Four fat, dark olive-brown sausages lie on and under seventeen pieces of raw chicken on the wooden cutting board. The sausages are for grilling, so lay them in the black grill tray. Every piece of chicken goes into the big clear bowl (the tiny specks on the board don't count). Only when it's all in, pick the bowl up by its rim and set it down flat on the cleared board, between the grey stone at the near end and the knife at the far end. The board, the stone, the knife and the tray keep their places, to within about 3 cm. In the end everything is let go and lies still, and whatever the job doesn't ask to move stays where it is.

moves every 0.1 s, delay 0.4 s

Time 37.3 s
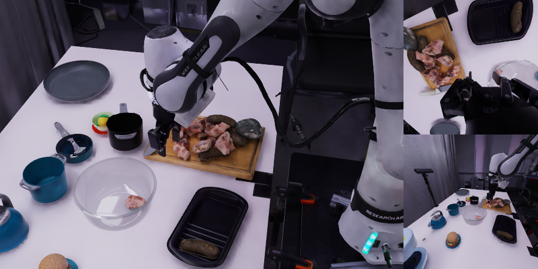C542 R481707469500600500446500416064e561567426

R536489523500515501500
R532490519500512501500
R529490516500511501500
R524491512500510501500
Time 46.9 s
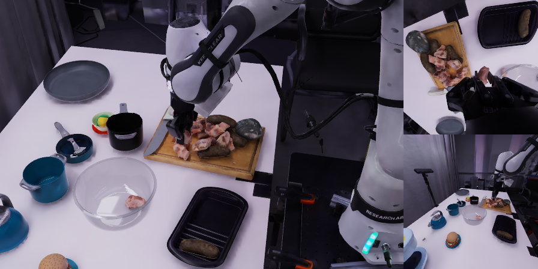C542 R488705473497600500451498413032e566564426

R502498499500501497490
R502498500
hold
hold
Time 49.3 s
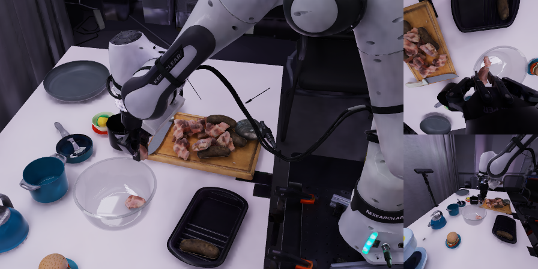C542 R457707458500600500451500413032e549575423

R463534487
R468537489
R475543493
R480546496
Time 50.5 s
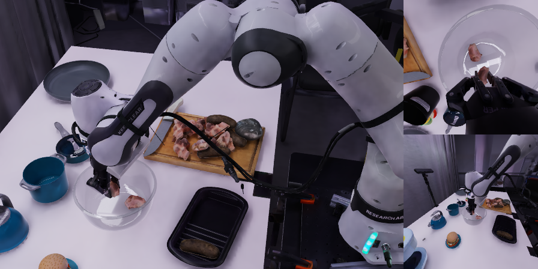C542 R439735450503600501451502413032e530598423

R491500499499501504515
R492500498499501503515
R493500498499500503508
R495501498
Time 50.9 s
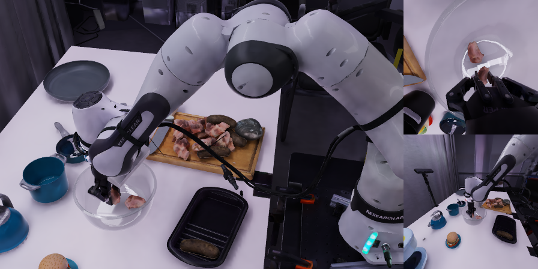C542 R439740450503600501451503413032e527603423

R497502499
R499502500
hold
hold
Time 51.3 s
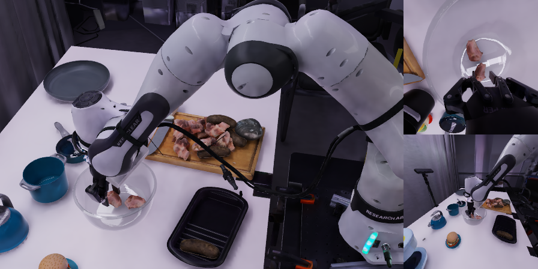C542 R437739450501600501451502413047e527603424

hold
hold
R500484499
R500469500
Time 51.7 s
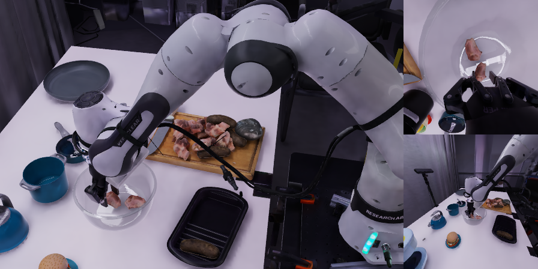C542 R437740450500600501451501413047e528603424

R502447500
R506429501
R519421508499502498531
R532421517499505497531
R544438526500508496528
R551456530500509496518
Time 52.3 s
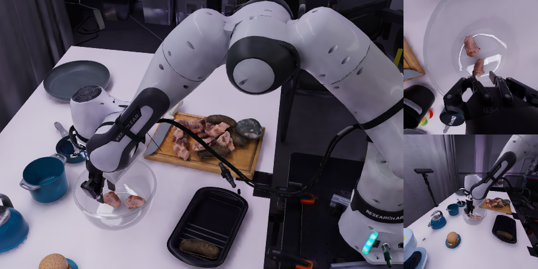C542 R433731450498600501451499413047e530598424

R553470529499510497509
R543483517499508497500
R542488517499508497500
R541490518499509498500
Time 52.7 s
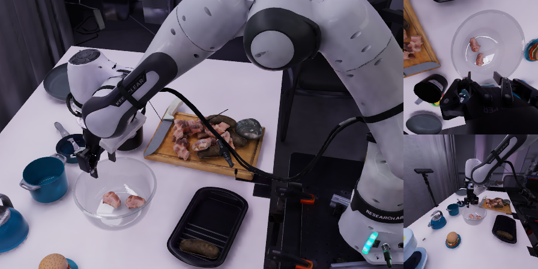C542 R438712458497600501446499416078e537588425

R544490524499511498500
R536490518499509499500
R536490520499509500500
R537490521499509501500
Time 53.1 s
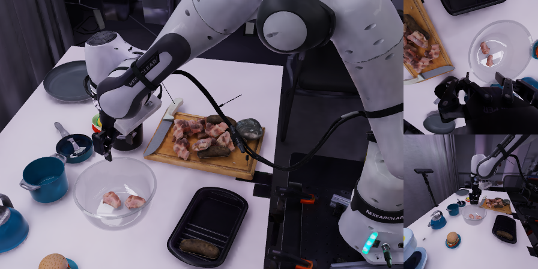C542 R447709466499600501441501419077e542582427

R541490525499510501500
R534490519499508500500
R535490520499508500500
R535489520499508500500
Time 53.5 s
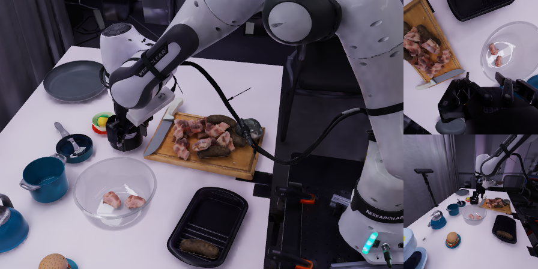C542 R456708474500600501434501425077e546579429

R537490522499509501500
R532491517499508501500
R530491515499507501500
R527491511499506501500
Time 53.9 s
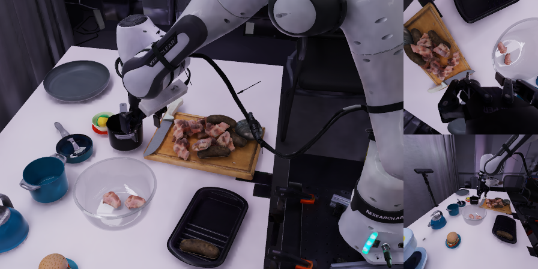C542 R464707482501600501429501430077e549577430

R525492509499505501500
R523492508499504501500
R520493506499504500500
R518493504499503500500
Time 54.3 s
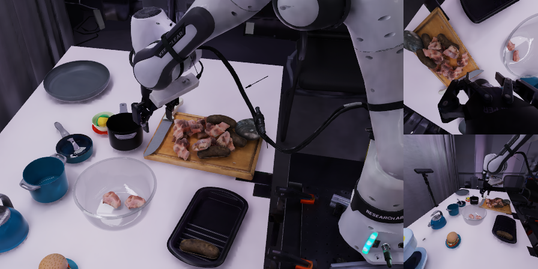C542 R471706490501600501424501435077e552575432

R516493502
R516493501499502501500
R516493501
R516493501499503501500
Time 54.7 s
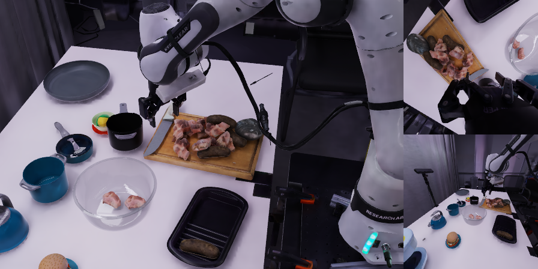C542 R475705494501600501421501438077e553574433

R514493500
R511494498
R509494496
R508495495
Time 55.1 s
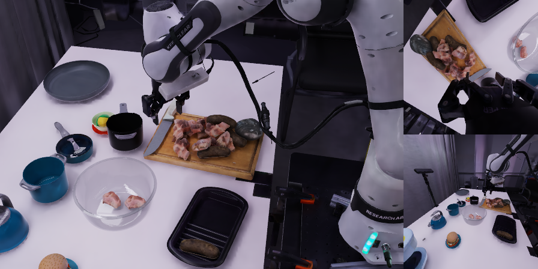C542 R477705495501600501420501440077e554574433

R508495495
R508495495
R508495495
R506495496
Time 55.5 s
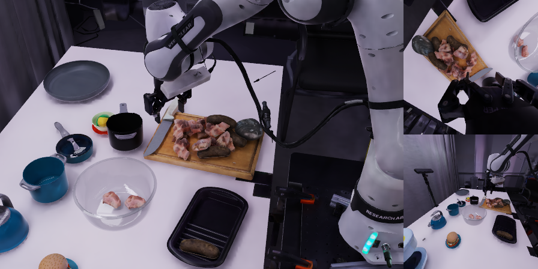C542 R478705496501600501420501441077e555573433

R503497497
R500499498
hold
R499502501
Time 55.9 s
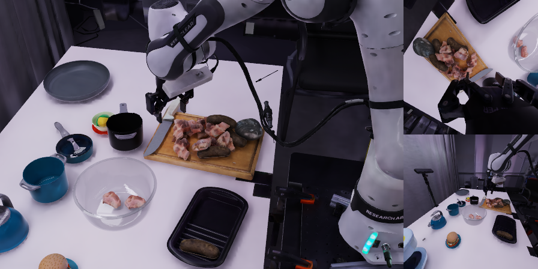C542 R480704495500600500419500442077e556573433

R499502502
R499502502
R499502502
R498502501
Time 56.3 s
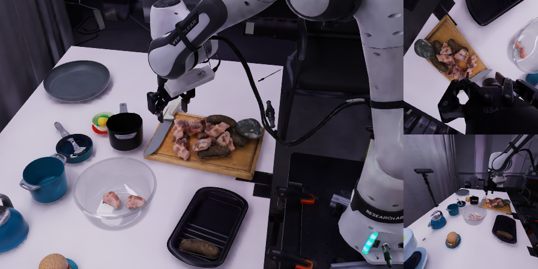C542 R480703494500600500419500441077e557572432

R498502501
R498502501
R498502501
R498502501
R498501501
R498501501
R498500501
R498500501
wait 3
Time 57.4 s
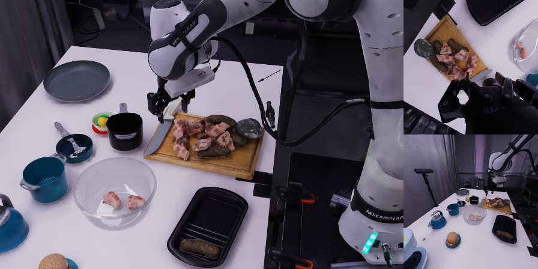C542 R480703495500600500419500441077e557572432

hold
hold
hold
R507512505
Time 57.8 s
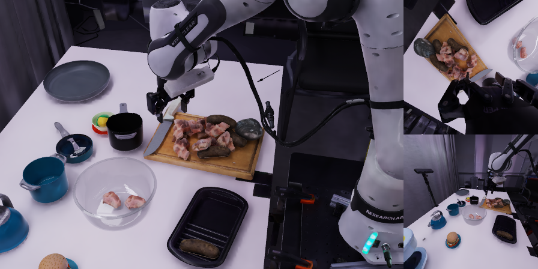C542 R479704495500600501419500441077e556573433

R512525510
R512524510
R514533512
R513538511
R511536508
R508541505
R505542502
R502540500
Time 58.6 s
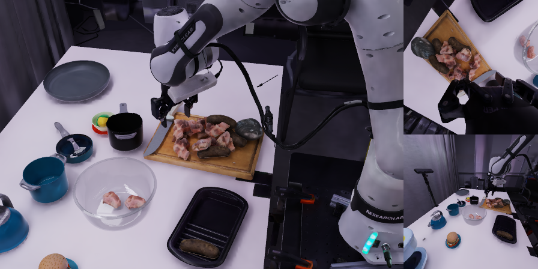C542 R483712498501600500419501442077e553576435

R500536500
R499530501
R497524502
R497519502
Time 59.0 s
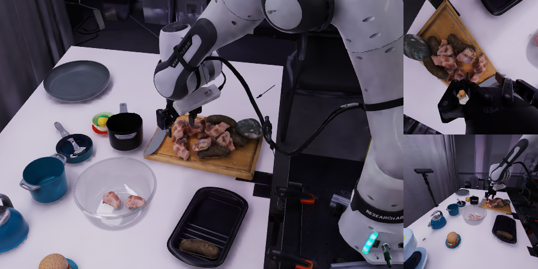C542 R485724499501600501419501442077e548581438

R497516502
R497512502
R497511501
R497510501
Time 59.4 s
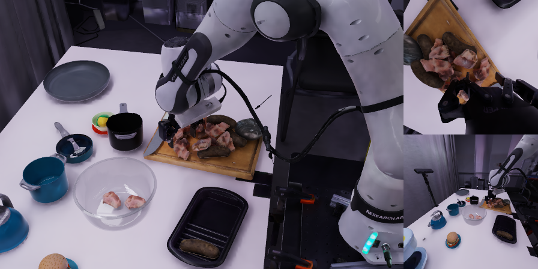C542 R486733499501600501419502442077e545586441

R498510501
R498510501
R498507501
R498504501
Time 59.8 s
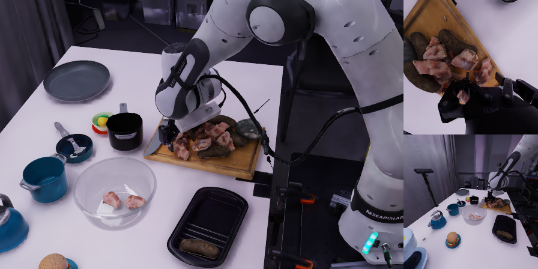C542 R485736499501600501419502442077e543588442

R498502501
hold
hold
hold
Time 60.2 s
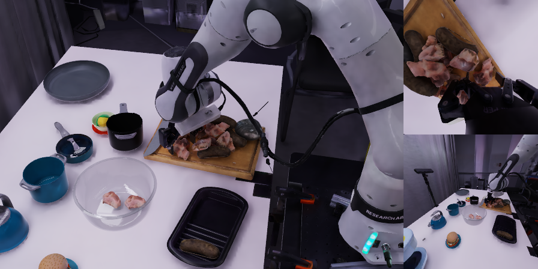C542 R485739500501600501419502442077e542590443

R500501500
R500502499
R500503499
R500504499
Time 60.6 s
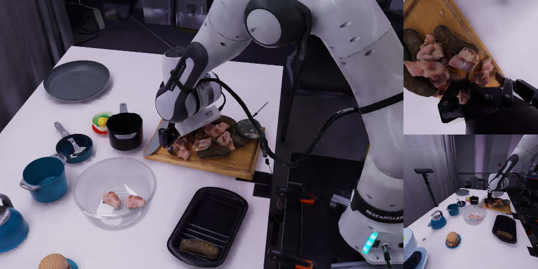C542 R485739500500600500419500441077e542590443

R500505500
R500505500
R500505500
R500505500
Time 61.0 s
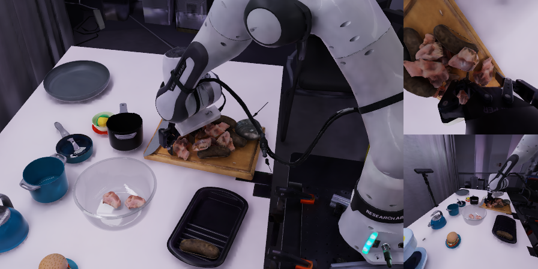C542 R485740500500600500419500441077e542590444

R500505501
R500505501
R500506501
R500507501
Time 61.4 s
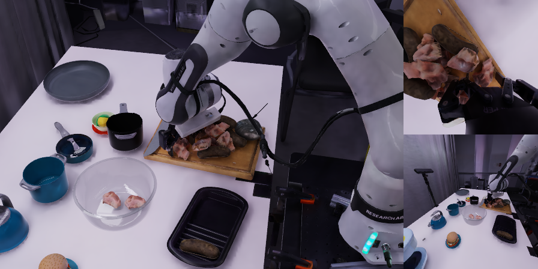C542 R485741499500600500419500441077e542591444

R500507501
R500507501
R500507501
R500500500
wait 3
R500496500
R500491500
R500491500
R501492499
R502493499
R503493498
R503493498499499499460
R503493498499499499460
R503493498499499499460
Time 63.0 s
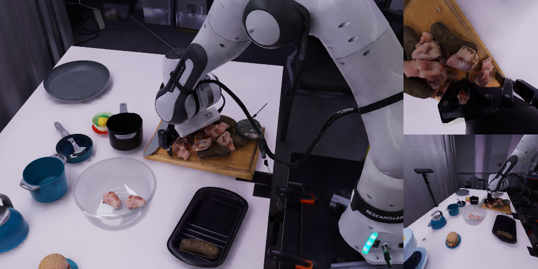C542 R484740500499600501419500441078e542591444

R504496496499500499460
R504498496499500499460
R504499496499500499460
R504499496499500499460
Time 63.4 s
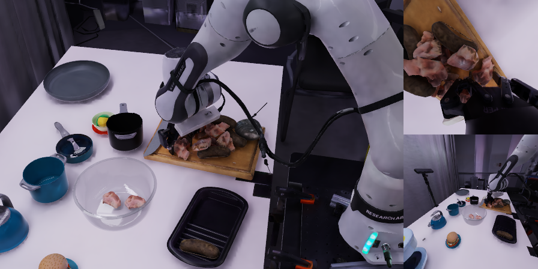C542 R484739500499600501419500441054e542591444

R504499497500500499460
R503499498500500499460
R502499499
hold
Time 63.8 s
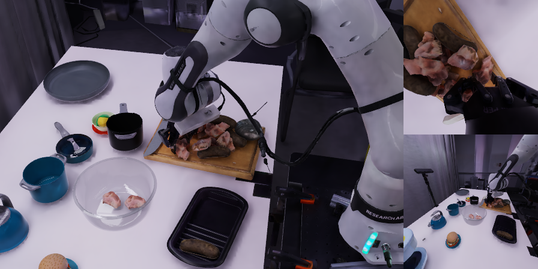C542 R484739500499600500419499441047e543590444

hold
R500499502
R500492502
R500485502
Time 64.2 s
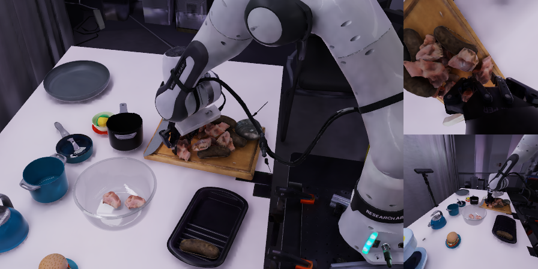C542 R485739499500600499419500441047e543590444

R499471502
R499460501
R499452500500496500490
R500448499500491500490
R498448495500485501490
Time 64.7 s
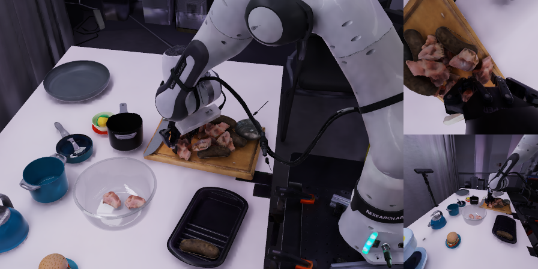C542 R485737499500600500420500440047e544588443

R497450492500481501490
R493455486500479501490
R488459481500478501490
R482465474500477501490
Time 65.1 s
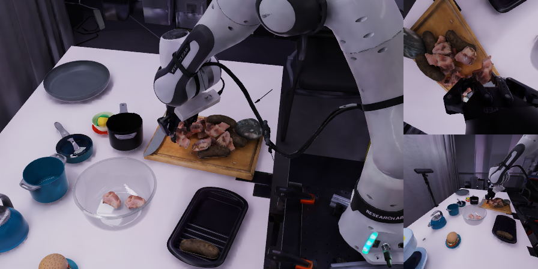C542 R484723499501600500424500435047e549581439

R478469470500476501490
R483480478500483501490
R489489488500490501490
R495496497500495501490
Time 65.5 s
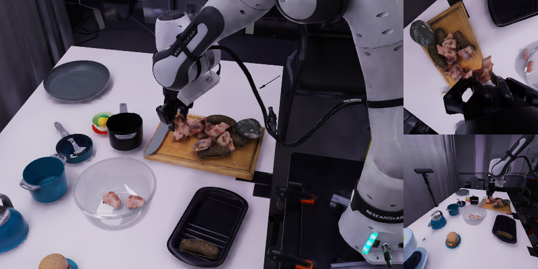C542 R482710495501600500440500420047e555574436

R498500502
R498500503
R497499503
R497499503
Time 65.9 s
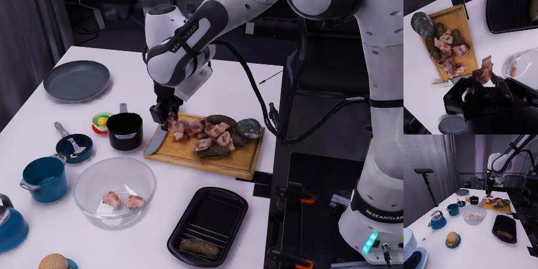C542 R478705489501600500451500413047e557572433

R496499502
R496499502
R496499502
R496499502
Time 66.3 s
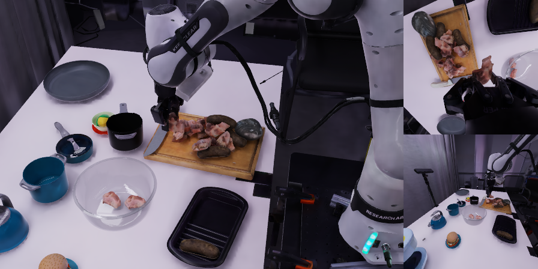C542 R478705489501600499452500412047e557572433

R497500502
R498501501
hold
hold
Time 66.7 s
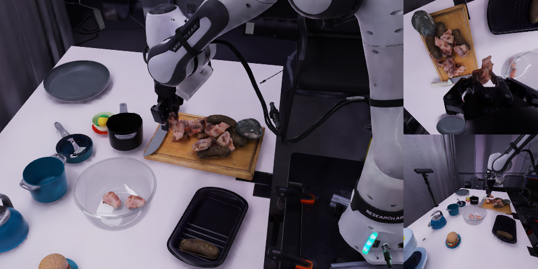C542 R478705489500600499452499412047e557572433

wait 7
R491502489500493500490
R481503477500487500490
R479502475500486500490
R474502470500485500490
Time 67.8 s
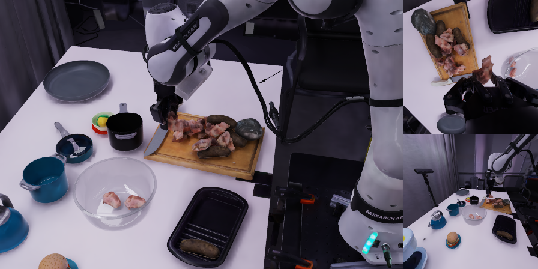C542 R477705489500600500452499412047e557572433

R471502469501484500490
R468503468501483500490
R466504466501482499490
R465504466500482499490
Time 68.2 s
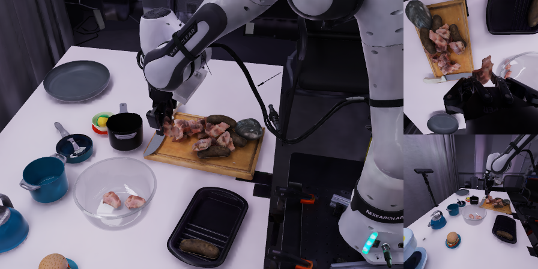C542 R473705482500600499463499407047e556572432

R466504467500482499490
R467504467500482499490
R468504466500482498490
R468504466500482498490
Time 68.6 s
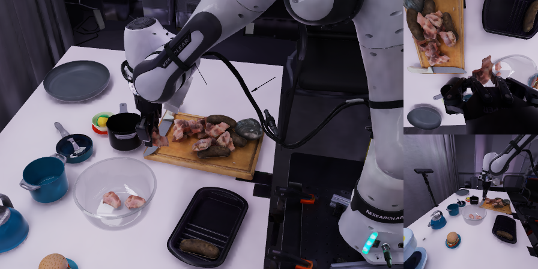C542 R464706471499600500480500402047e553574430

R468505465500482498490
R468506465500482497490
R469507466500482497490
R470515468500482497490
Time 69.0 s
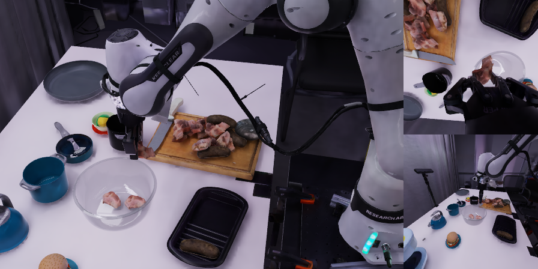C542 R454707460498600500498500400047e549577428

R471522470500482497490
R474527473500482497490
R479536480500487497490
R483542486500491498490
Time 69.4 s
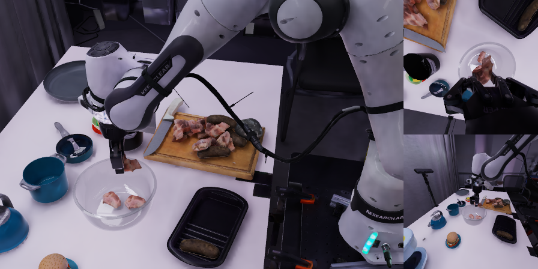C542 R445709449498600500516501401047e544581426

R486545491500495498490
R488548495500497499490
R489549498
R491539500
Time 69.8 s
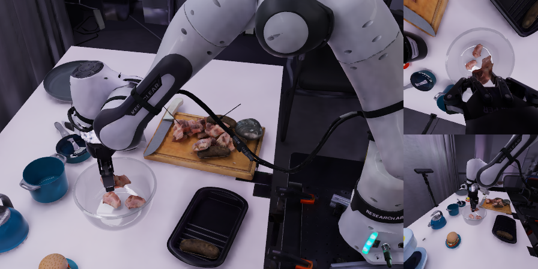C542 R440719441500600500530500405047e538587426

R492530501
R492516501
R492506502
R493500502502499500515
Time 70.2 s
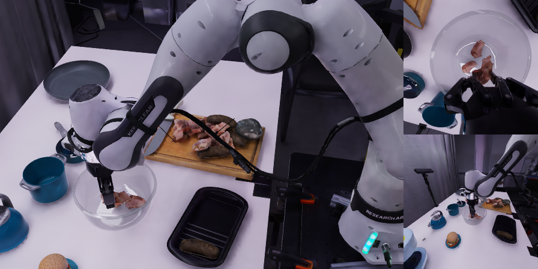C542 R439733440501600499531499405047e532595427

R494498501502499500515
R496498501502499500515
R497499501501499500509
R498500501
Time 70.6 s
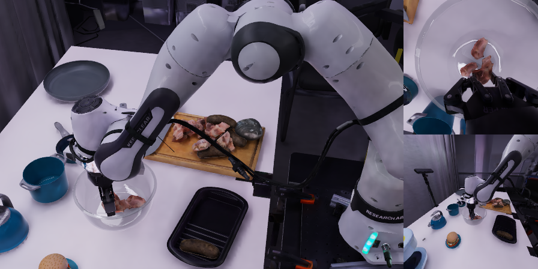C542 R438737440501600499531499405047e530599427

hold
hold
hold
hold
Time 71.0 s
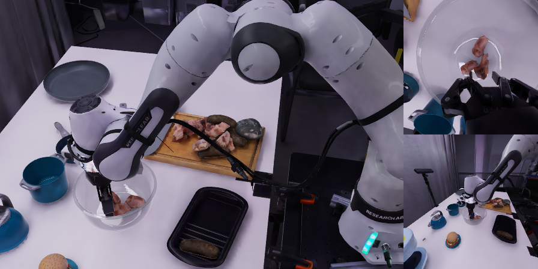C542 R437737440500600499532499405061e530600427

hold
hold
R501484500
R501469499
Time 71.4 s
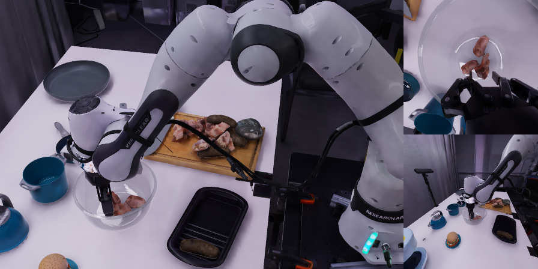C542 R437737440500600500532500405062e530600426

R503449501
R507432503
R517426514499495499500
R527428523499489499500
R537447531498486499500
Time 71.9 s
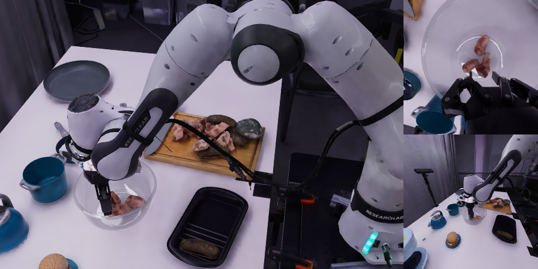C542 R435733441500600501533501405062e531597426

R542464534498484499500
R542477531498485499500
R542486529498484499500
R540489528498484499500
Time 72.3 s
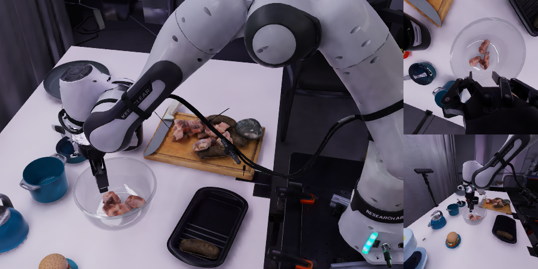C542 R436713448499600502540502409062e537589427

R538490528498484500500
R536490530498484500500
R536490531499484501500
R534490530499484501500
